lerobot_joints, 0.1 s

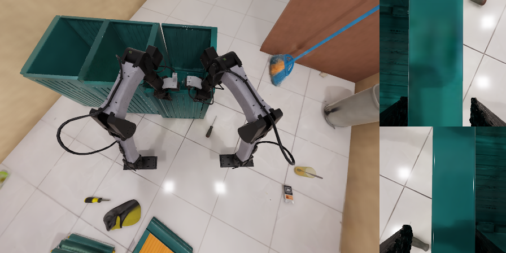R joints 27 116 121 -82 -25 -56, 344 -50 365, -1 47 -88, 100 -6 -5, 48. L joints -22 122 130 -92 24 70, 360 88 358, -7 -42 -91, -100 8 4, 50. Camera 27 -14 892, 27 0 -96, -2 -100 -1
{"right_j1.pos": 26.8, "right_j2.pos": 115.7, "right_j3.pos": 121.0, "right_j4.pos": -82.2, "right_j5.pos": -25.3, "right_j6.pos": -56.1, "right_grip.pos": 51, "left_j1.pos": -22.4, "left_j2.pos": 121.8, "left_j3.pos": 129.7, "left_j4.pos": -91.6, "left_j5.pos": 24.5, "left_j6.pos": 70.0, "left_grip.pos": 53}

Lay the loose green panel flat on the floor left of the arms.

{"right_j1.pos": 26.7, "right_j2.pos": 114.8, "right_j3.pos": 120.8, "right_j4.pos": -79.4, "right_j5.pos": -25.6, "right_j6.pos": -54.8, "right_grip.pos": 3, "left_j1.pos": -22.8, "left_j2.pos": 123.5, "left_j3.pos": 130.4, "left_j4.pos": -91.1, "left_j5.pos": 25.3, "left_j6.pos": 69.0, "left_grip.pos": 8}
